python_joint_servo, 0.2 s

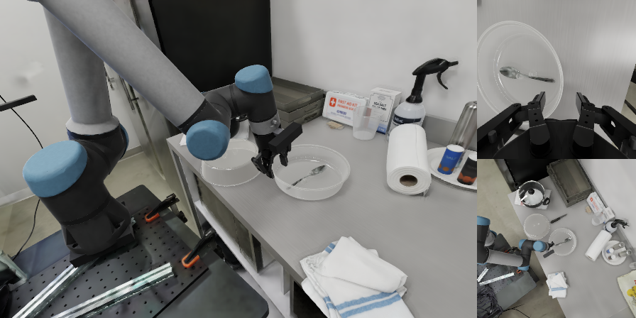R joints -210 -74 131 -157 -82 52, 496 -90 120, 22 4 -97, -96 -15 -23, 50. Camera 164 -550 545, 35 75 -56, 87 -49 -12
arm.servo_j([-3.663, -1.288, 2.278, -2.735, -1.429, 0.903])
arm.gripper.move(0.050)

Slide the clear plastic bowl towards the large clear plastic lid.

finish()
